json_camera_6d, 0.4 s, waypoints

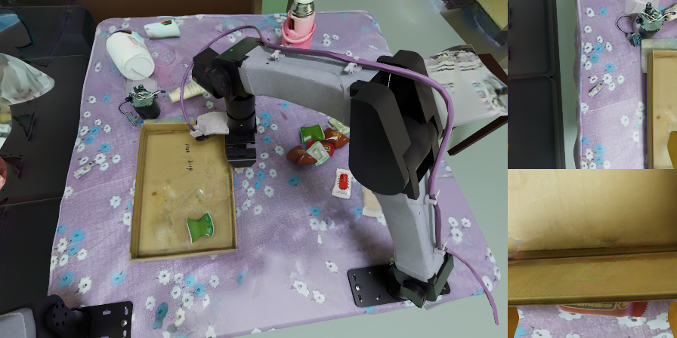R -31 -59 614, -4 43 90, -6 -90 43, 87. L -376 -89 285, -10 -8 99, 99 -7 9, 93. Camera 559, 5 -42 -90
{"right": {"position": [-0.031, -0.059, 0.614], "rotation": [-0.997, 0.041, -0.064, -0.065, -0.903, 0.425], "gripper": 0.087}, "left": {"position": [-0.376, -0.089, 0.285], "rotation": [-0.067, -0.994, -0.084, 0.993, -0.075, 0.090], "gripper": 0.093}}

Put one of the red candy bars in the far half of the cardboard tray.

{"right": {"position": [-0.034, -0.053, 0.632], "rotation": [-0.998, 0.027, -0.053, -0.047, -0.901, 0.431], "gripper": 0.080}, "left": {"position": [-0.376, -0.089, 0.284], "rotation": [-0.067, -0.994, -0.085, 0.993, -0.075, 0.090], "gripper": 0.093}}
